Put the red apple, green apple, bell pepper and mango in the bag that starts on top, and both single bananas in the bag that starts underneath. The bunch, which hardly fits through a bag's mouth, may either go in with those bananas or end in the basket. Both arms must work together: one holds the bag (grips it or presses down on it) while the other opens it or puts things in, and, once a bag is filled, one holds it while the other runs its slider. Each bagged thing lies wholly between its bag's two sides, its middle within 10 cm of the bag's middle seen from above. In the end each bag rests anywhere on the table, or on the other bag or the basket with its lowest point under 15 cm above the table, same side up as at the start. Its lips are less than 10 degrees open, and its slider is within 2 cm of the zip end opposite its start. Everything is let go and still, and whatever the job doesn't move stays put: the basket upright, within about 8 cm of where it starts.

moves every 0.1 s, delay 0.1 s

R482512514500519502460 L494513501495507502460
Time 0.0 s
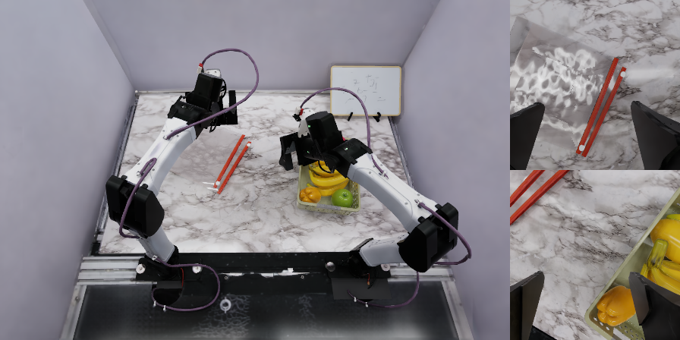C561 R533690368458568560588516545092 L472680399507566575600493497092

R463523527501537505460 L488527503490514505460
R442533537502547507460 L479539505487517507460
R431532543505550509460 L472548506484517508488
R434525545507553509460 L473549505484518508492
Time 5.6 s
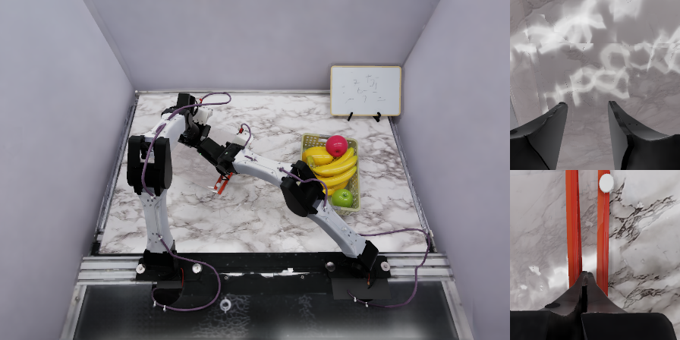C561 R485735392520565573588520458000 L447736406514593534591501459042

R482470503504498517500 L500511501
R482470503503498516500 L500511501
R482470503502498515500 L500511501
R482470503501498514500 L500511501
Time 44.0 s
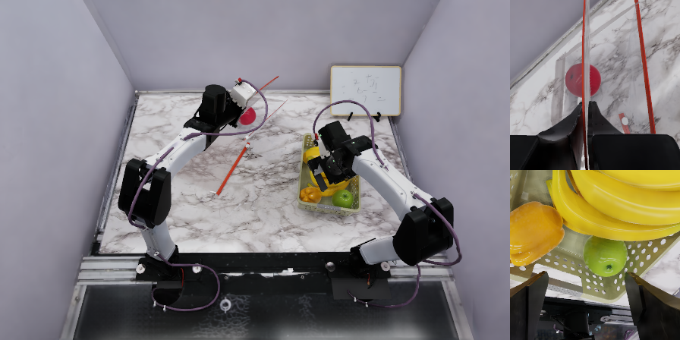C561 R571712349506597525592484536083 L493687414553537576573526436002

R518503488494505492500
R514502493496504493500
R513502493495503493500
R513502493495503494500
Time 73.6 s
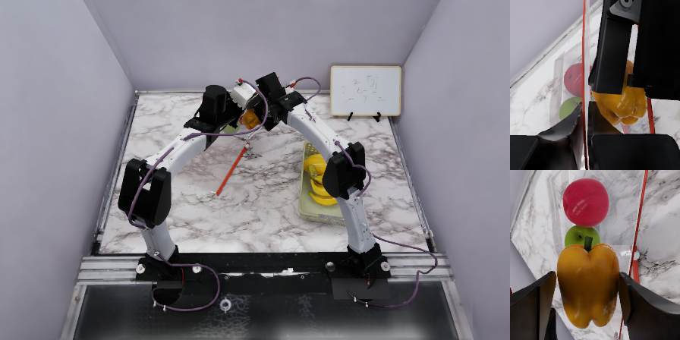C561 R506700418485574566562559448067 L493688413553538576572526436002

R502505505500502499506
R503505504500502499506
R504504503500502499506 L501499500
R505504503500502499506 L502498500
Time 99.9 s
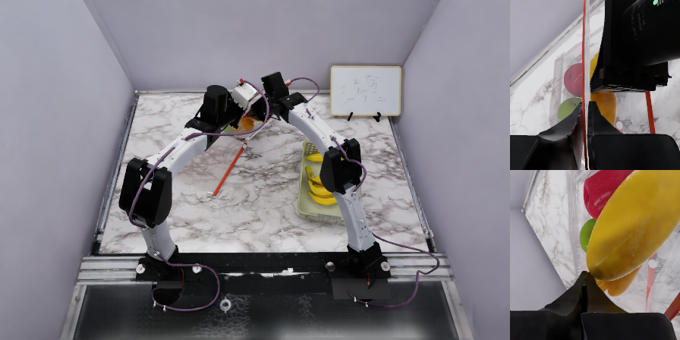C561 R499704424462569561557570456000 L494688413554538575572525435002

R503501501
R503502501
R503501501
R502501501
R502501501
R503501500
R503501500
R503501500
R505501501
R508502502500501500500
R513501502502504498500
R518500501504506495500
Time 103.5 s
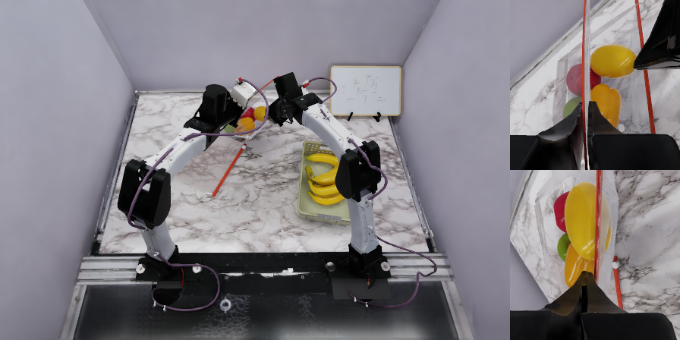C561 R516700417481574564562560450000 L494686413553537576573526437002

R495497503501499503500 L501505500
R496497504501499503500 L501505500
R497498504 L501505500
R498498504 L501505500
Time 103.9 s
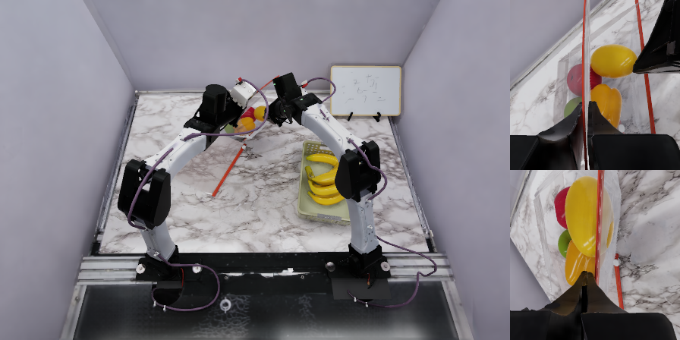C561 R515700417478574564562561451000 L494686413553537576573526437002

R499498504 L501505500
R500499504 L501505500
R501500503 L501505500
R501500502 L500505500
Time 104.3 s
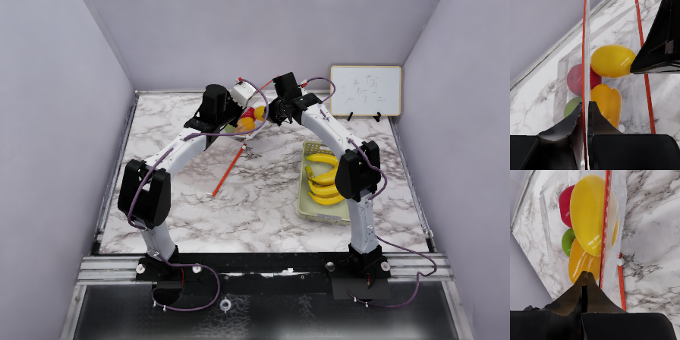C561 R514700417478573564562562451000 L494686413553537576573526437002

R500501502 L500504500
L500504499
L500503499
L500503499
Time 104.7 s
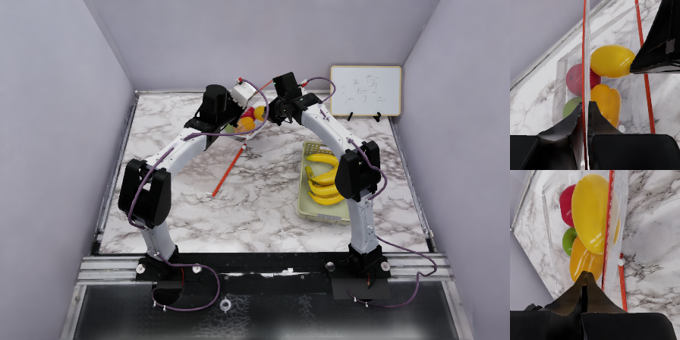C561 R514699418477573565561563452000 L494687414553537576573526437002

R501503501 L500503499
R500504500 L500503499
R500503500 L499502499
R500503500 L499502499
R501503500 L500502499
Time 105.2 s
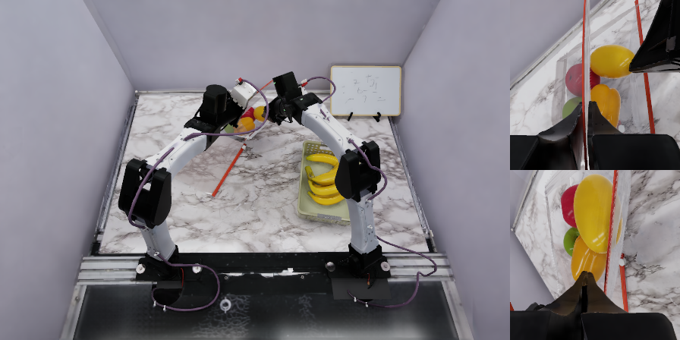C561 R514699418477572565561563452000 L494687414553537576573526437002

R501503500
R501504500
R500504500
R510489493497499499500
R520474486494497498500
R524469483492494500540
R527469482491491502540
R527490480488487503540
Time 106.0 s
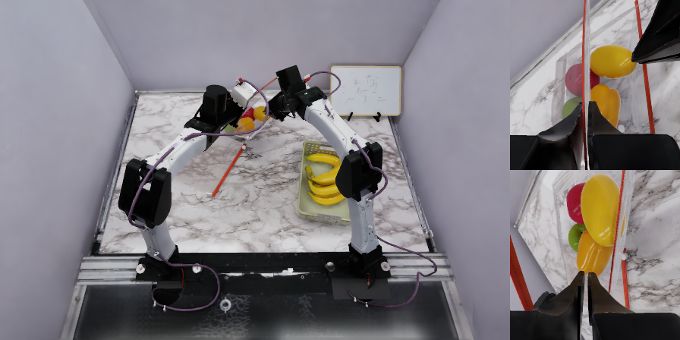C561 R518692417475574563561562451038 L494687414553537576573526436002

R523505476485484504509
R520514475483482504505 L496504501509497508499
R518518475483481505500 L492507502518494517499
R519522482484484504500 L491514498523492522499
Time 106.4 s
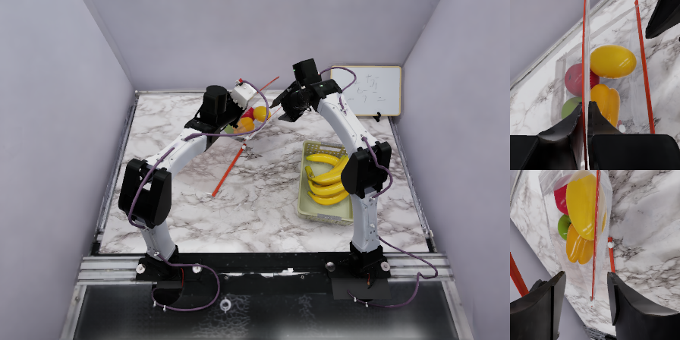C561 R526694414464580549565559451046 L494692413551536578570534438002

R521527488484487504500 L491513495525491525499
R515520490487491502500 L488507496526490524499
R508511489491493502500 L486503496527489524499
R502502486494494501500 L488510494522491522499
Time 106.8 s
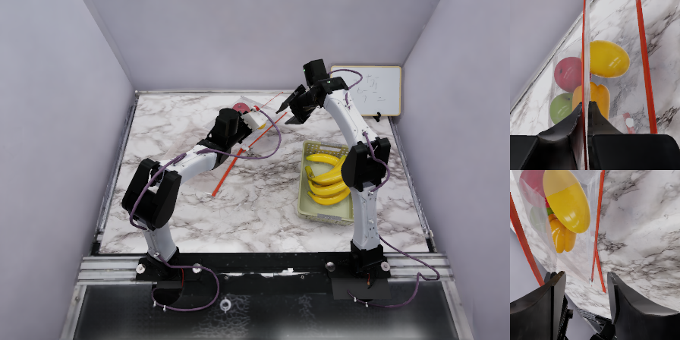C561 R531701415460583538566555449046 L495703407541533585559561447002

R499497487497495501500 L494520490517493520499
R499496489497496501500 L496511495513495513499
R500497490498497501500 L497502500509496507499
R500497491498497501500 L494490505508496502499
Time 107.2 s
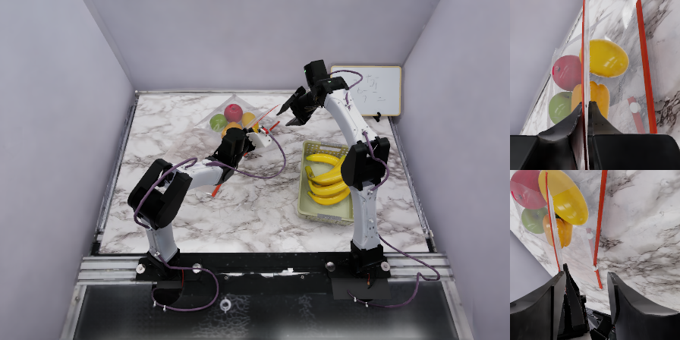C561 R530700413459584536567555450046 L495710404536531588550573454002

R500497493 L496489505505497500499
R501498495 L497490504505497499534
R501497497 L497491504505497499534
R501497498 L499493503504498499529
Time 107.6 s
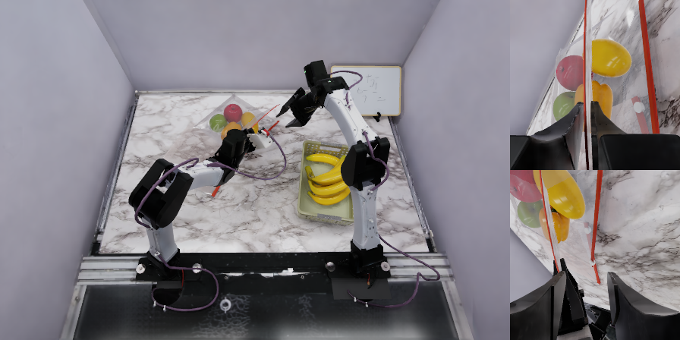C561 R530700412457584534568554451046 L494708405534529590551575457033

R501497499 L501497501
R501497499 L510494484497500500500
R501497500 L519488469492500500500
R501496500 L520486466479498491500
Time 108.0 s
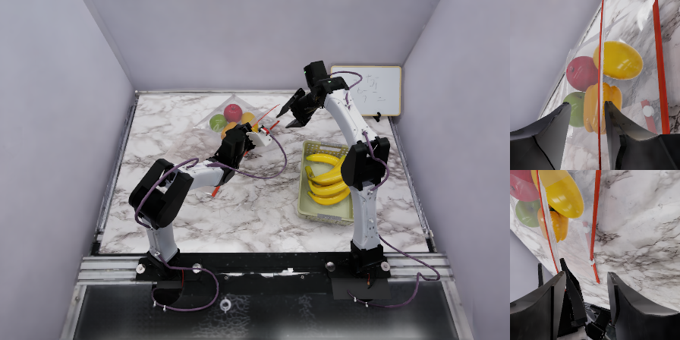C561 R530701411458584533568554450046 L495707404531528591551576459035

R501495501 L518481468468496479500
R501496501 L508474485459493468500
R500498501 L502475495452493461500
L495481503452496462473
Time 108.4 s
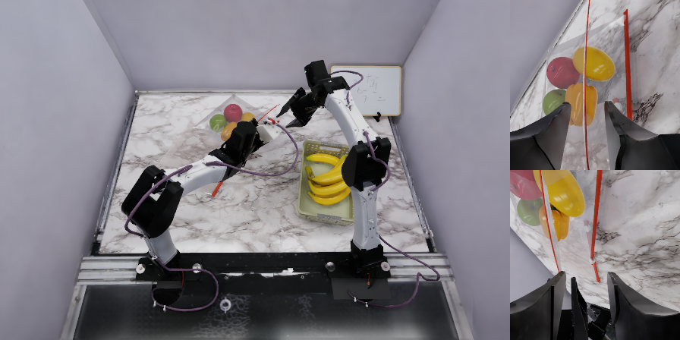C561 R530700411457584534568555451046 L500695402537543582571544445031

L493485507455498464473
R500501501 L489508506464499475480
R500501501 L485530502471500484500
R501502501 L491534492478502492500
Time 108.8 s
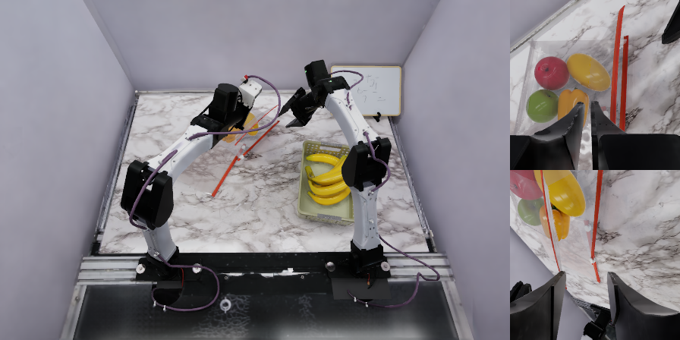C561 R530700411457584534568555451046 L494691410543552574581513443006

R500501501 L499523488485503495500
L505510487490504496500
R500499502 L506503488493504496500
R500499502 L506503489493503497500
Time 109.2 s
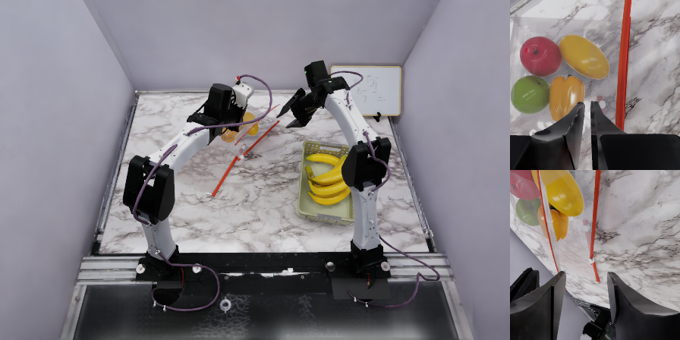C561 R530700411457584534568554451046 L492696409545557569581507442006

R500499502 L506503489494503497500
R500499502 L505502491495502498500
R500499502 L503499495497502498500
L501497498
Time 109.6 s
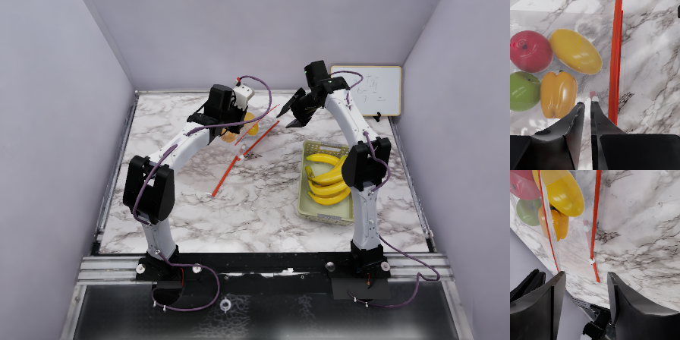C561 R530700411457584534568554451046 L493698407547560565580502441006

L501495500
L501494501
L501494503
L500494503
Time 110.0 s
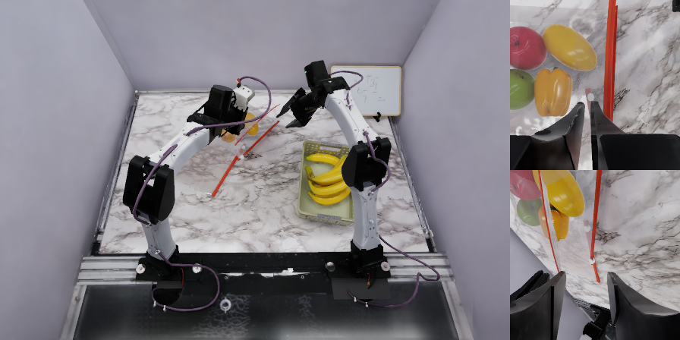C561 R530700411457584534568554451046 L493698406548560564580501440006

L500495502
L500497502
L500498501
L499498501
L499498501
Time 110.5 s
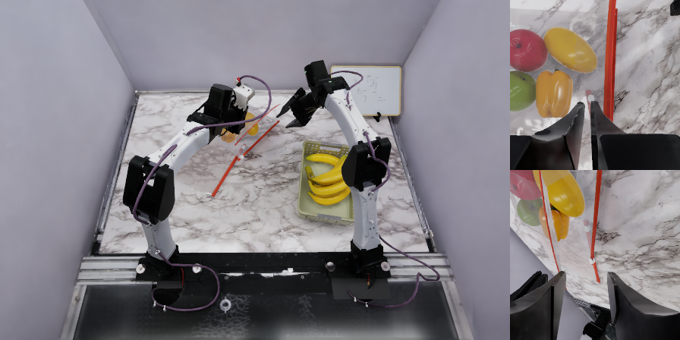C561 R530700411457584534568555451046 L493697407548560564580501440006

L499498501
hold
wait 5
R501500500500502500500 L503503505509502494500
R503499499500504500500 L507508508518504487500
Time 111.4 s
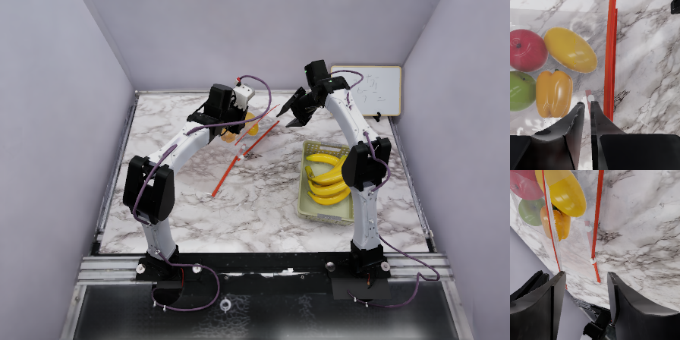C561 R530699412457584535568555451046 L494697407548559565580501440006

R504499497500505500500 L510526501516505488500
R505500493500505500500 L513536494511504491500
R505497491500505500500 L515531494508504494500
R504495491501505500500 L517531493505503496500
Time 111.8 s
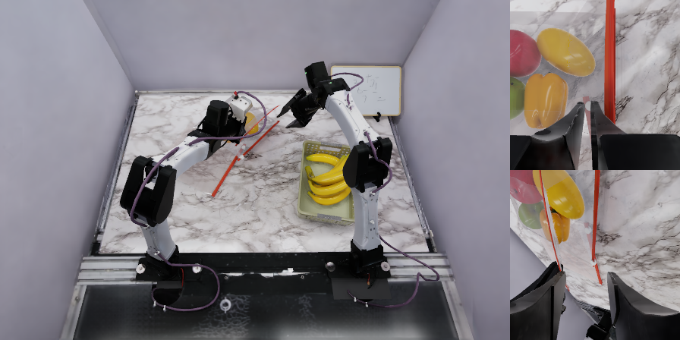C561 R531700410459584535566554448046 L494707406554548570578502438006

R500496492502504500500 L513535495502503497500
R497499491 L509540497
R490502489 L501548497496501501500
R486504489501502499500 L497551495494501502500
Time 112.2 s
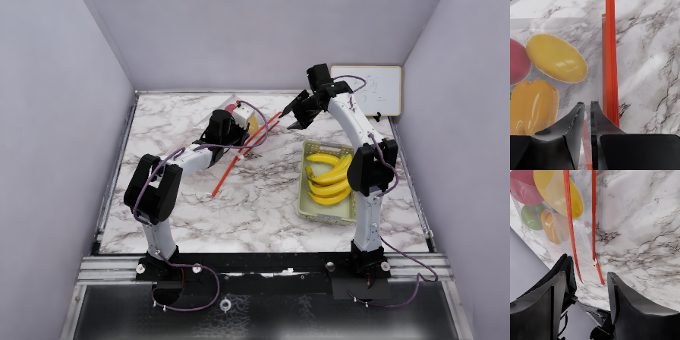C561 R532699409460583538563555446046 L497713405556543570577503436006

R478507484502504497500 L497542493494501502500
R472507480503505495500 L498532493495501501500
R467508475504505493500 L496508488492502504500
R466507474505506493500 L493490484489502507500
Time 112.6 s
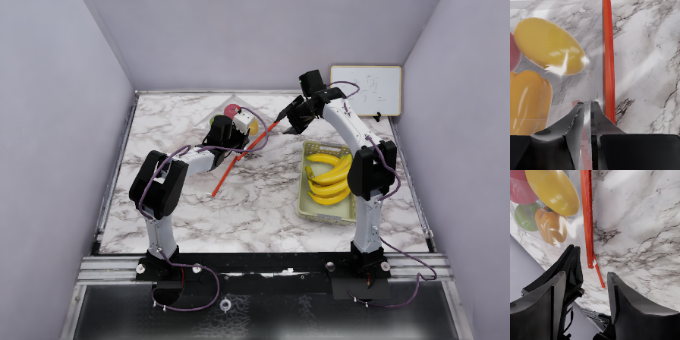C561 R523702403465585541564553444046 L497719404556547569577502436006

R467510474505507492500 L489479495487503508540
R469512473505508492500 L488465510489504507540
R470512474505508491500 L481474533490504508540
R471513474504508491500 L473497545486503510523
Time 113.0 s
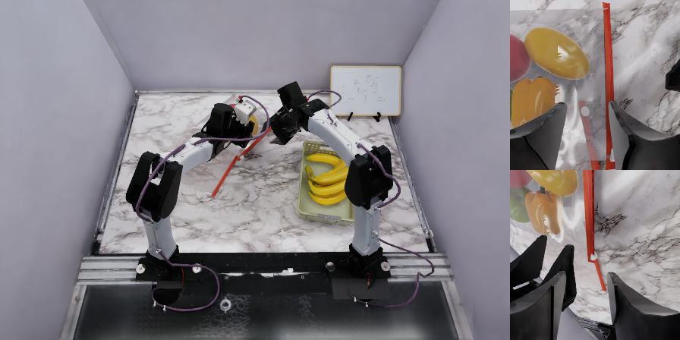C561 R514705395472585544565551444046 L496704411555549568576504435048

R470512474505508491500 L473520553484502509519
R471512474505508491500 L476536554483500507509
R470515470504505491500 L484548532484501505500
R468516468502502492500 L492547514487502504500
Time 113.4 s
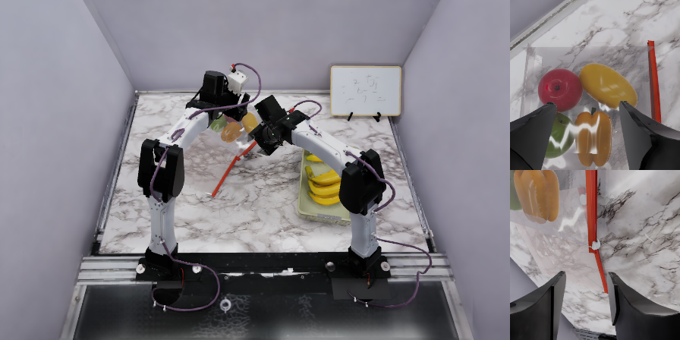C561 R502707387479585549566549444046 L488702433550554567578505438066

R480516477501502493500 L498550497489503503500
R492516487500502494500 L500550492491503502500
R503516496499503494500 L501541493493503502500
R506516500499503494500 L502536493493503501500
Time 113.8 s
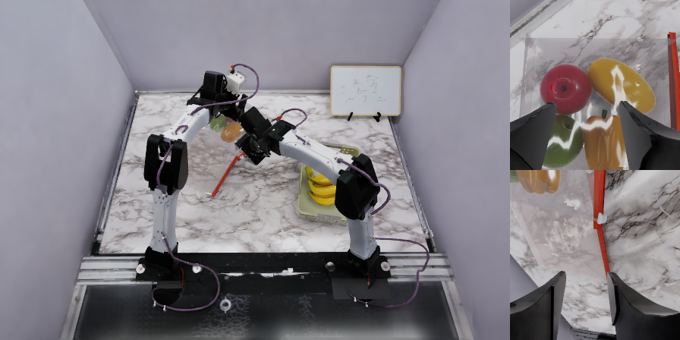C561 R495706381480584551567550445046 L487711434549559564578503437066

R506516499499502494500 L502529494494503501500
R506517498498502494500 L503525494495503501500
R505516497498501495500 L502524494495502501500
R504514497498500496500 L502524494495502500500
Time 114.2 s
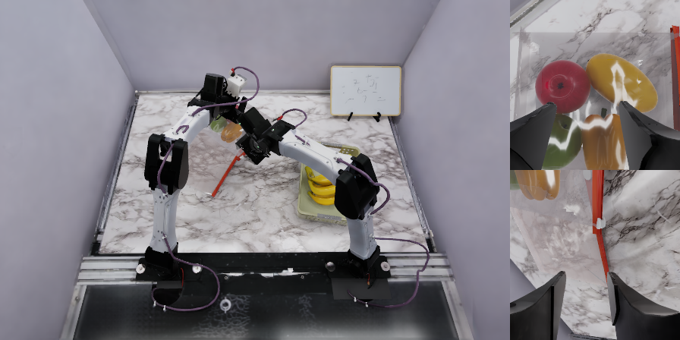C561 R496708382483584552567548444046 L487712434549559564577503437066

R504510496498500497500 L501523495495502500500
R503506496 L501519495496502500500
R503505496 L501510497
R502504497 L500504497
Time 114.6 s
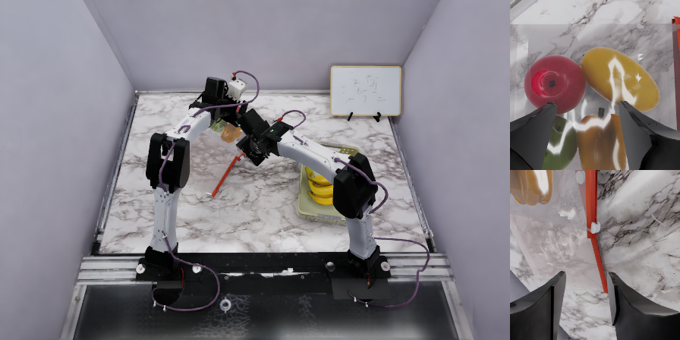C561 R496710382485585551568546443046 L487717433551561561576501435066

R501503498 L499503498
L499503497
L499502497
R498498500 L499502498
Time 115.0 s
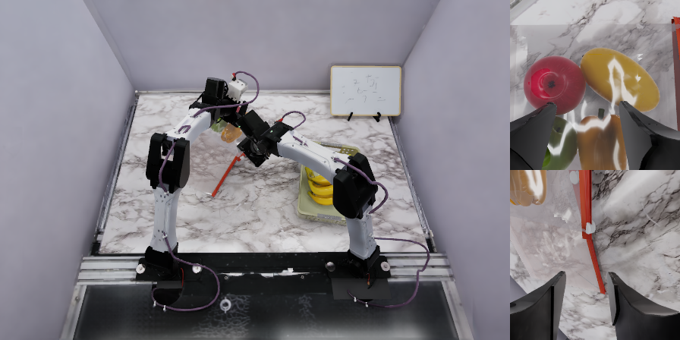C561 R497711381486585550568545443046 L487717433551561561576501435066

R498498500 L499502498
R499498500 L499502498
R499498500 L499502498
R498498500 L499502498
R499498500 L499502498
R499498500 L499502498
R499498500 L499502498
R491496507506495512487 L499507498
R483494515512490523487 L499511498
R486497515514488529489 L499511498
R489486519516489533500 L499511498
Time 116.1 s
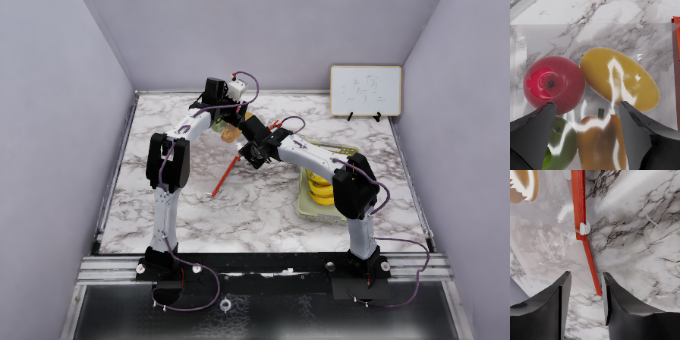C561 R497720380477584549568550446034 L487717433552560561576501435066

R490474523518490536500 L499510498
R489470522519490537500 L499510498
R492475519518490535500 L499510497
R495480516517490532500 L499510497
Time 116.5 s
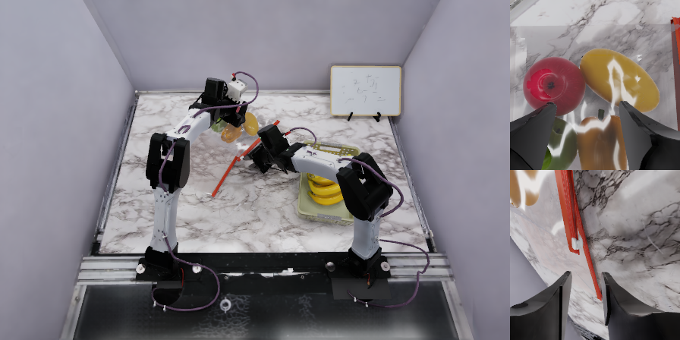C561 R500725383453571553553571453033 L488717433552560561576501435066

R498488514514491526500 L499510497
R499496514512493521500 L498510497497499502500
R491500516510493515500 L498510497497499502500
R485507515507494510500 L498510497497499502500
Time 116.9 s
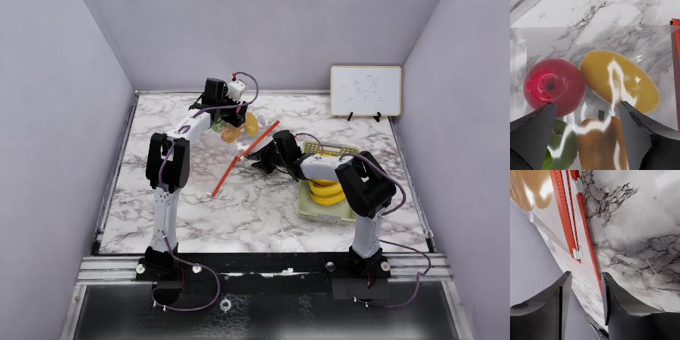C561 R501728386443560556543580459033 L488717433552559561576501434066

R485500512506495507500 L498510497497499502500
R487489510507496507500 L498510497497499502500
R488477511508497507500 L498510497497499502500
R489475510509497507500 L497509497497498502500
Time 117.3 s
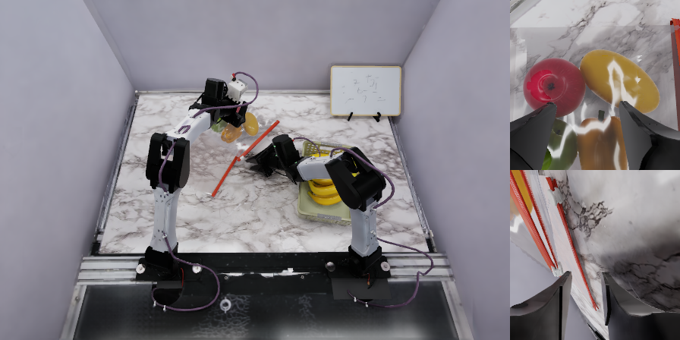C561 R500733387441560554543580458033 L488717433552559561576501434066

R491478509507497506500 L497509497497499502500
R492480508507497506500 L497508498498499501500
R493482507506497505500 L497508498
R495486505505498504500 L498508498
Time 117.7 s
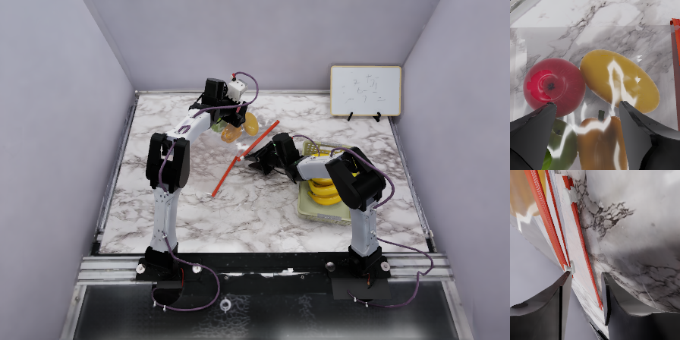C561 R498729389438555556540584463033 L488717433552559561576501434066

R498492503503499502500 L499507498
R500496501 L499507498
L498507498
L498507498
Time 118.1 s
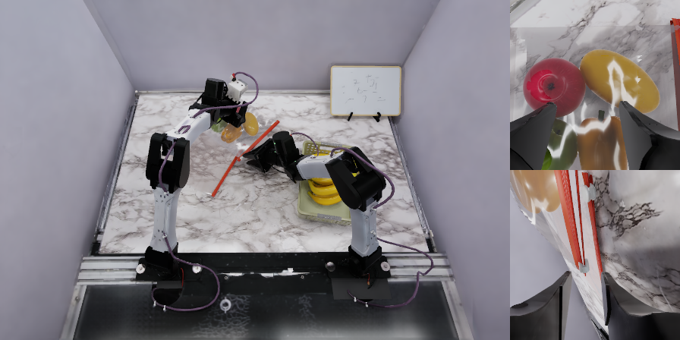C561 R497728389436553556539585465033 L488717433552559561576501434066

L498507498
L498507498
L498507498
L498507498
L499507498
L498507498
L498507498
R500500502501500501500 L498507498
R498500505 L499507498
R496499506502500502500 L498507498
R495502507502500503500 L498507498
R494505507502500502500 L498507498
R494508507 L499507498
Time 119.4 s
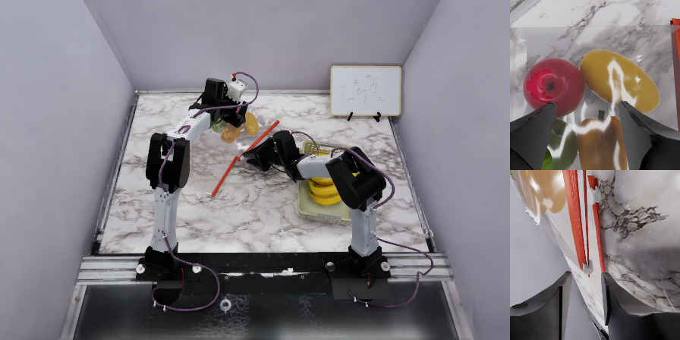C561 R497726391436550558538587467033 L488717433552559561576501434066

R495511505 L498507498
R497512503 L498507498
R498512501 L498507498
R498512501 L499507498
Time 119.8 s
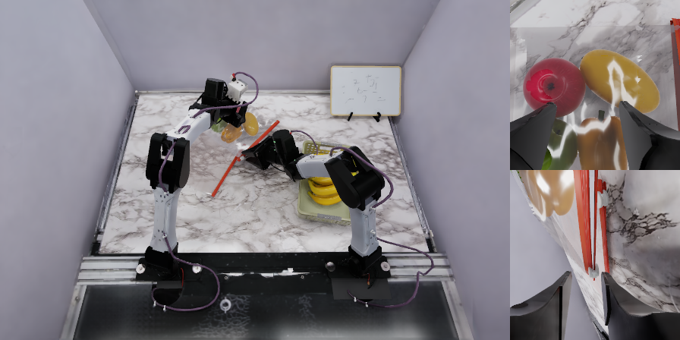C561 R496726391435550558537587467033 L488717433552559561576501434066

R498512501 L499507498
R498511501 L498507498
R498506500 L498507498
L498507498
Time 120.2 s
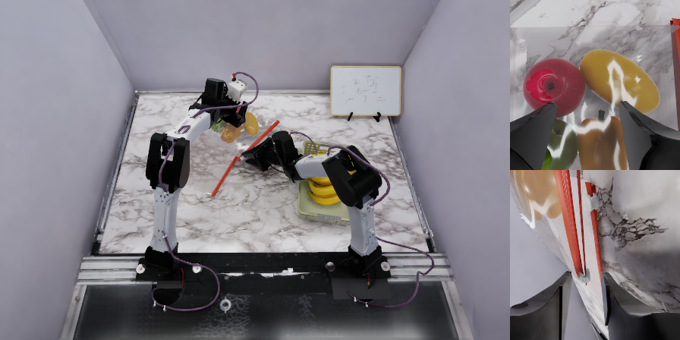C561 R496730392436551557538586466033 L488717433552559561576501434066

R498496501 L498507498
R499497500 L498507498
L498507498
L499507498
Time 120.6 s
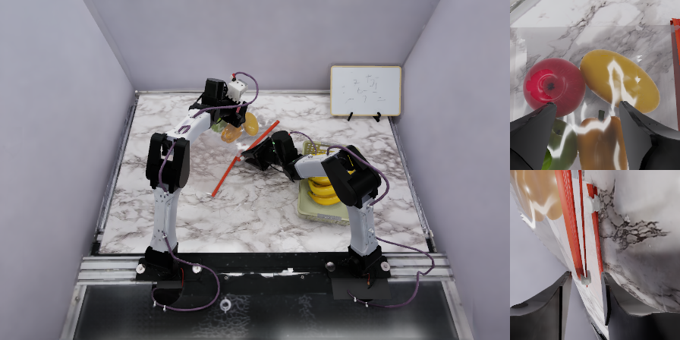C561 R496729392436550558537587467033 L488717433552559561576501434066

L499507498
L498507498
L498507498
L498507498
R499500497 L499507498
R497500496 L498507498
R498500496 L498507498
R499500497 L498507498
R499500498 L499507498
R499500498 L499507498
R499500498 L498507498
R499500498 L498507498
R500500498 L498507498
R500500498 L498507498
R500500498 L498507498
R500500498 L498507498
R500500498 L498507498
L498507498
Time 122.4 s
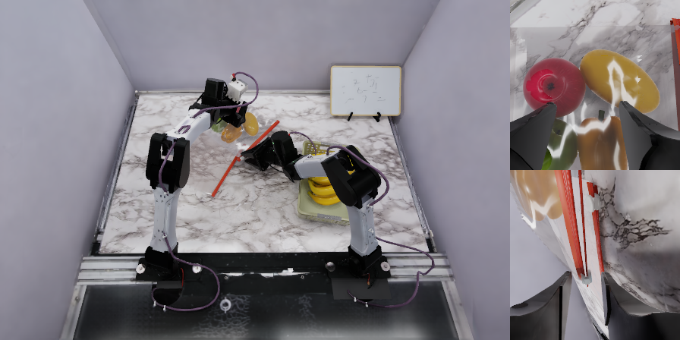C561 R495729392435550558537587466033 L488717433552559561576501434066

L499507498
L499507498
L498507498
L498507498
L498507498
